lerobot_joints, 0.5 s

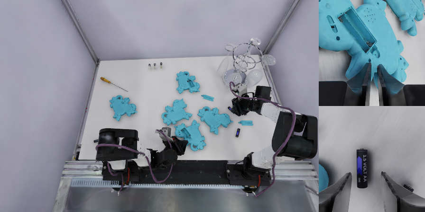R joints -11 88 41 -9 -30 -39, 335 -295 37, 54 42 -73, 61 -79 0, 36. L joints -86 96 14 55 -50 -65, 135 -9 46, 80 -52 -29, -21 -71 68, 8. Camera -152 50 934, 48 8 -87, 4 -100 -6
{"right_j1.pos": -10.8, "right_j2.pos": 88.4, "right_j3.pos": 41.4, "right_j4.pos": -9.5, "right_j5.pos": -30.2, "right_j6.pos": -38.6, "right_grip.pos": 41, "left_j1.pos": -85.7, "left_j2.pos": 95.9, "left_j3.pos": 14.4, "left_j4.pos": 54.8, "left_j5.pos": -49.7, "left_j6.pos": -65.3, "left_grip.pos": 10}

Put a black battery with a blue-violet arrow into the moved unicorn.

{"right_j1.pos": -10.6, "right_j2.pos": 89.6, "right_j3.pos": 38.6, "right_j4.pos": -6.2, "right_j5.pos": -30.1, "right_j6.pos": -38.4, "right_grip.pos": 41, "left_j1.pos": -85.4, "left_j2.pos": 98.3, "left_j3.pos": 13.8, "left_j4.pos": 51.8, "left_j5.pos": -48.3, "left_j6.pos": -63.3, "left_grip.pos": 10}
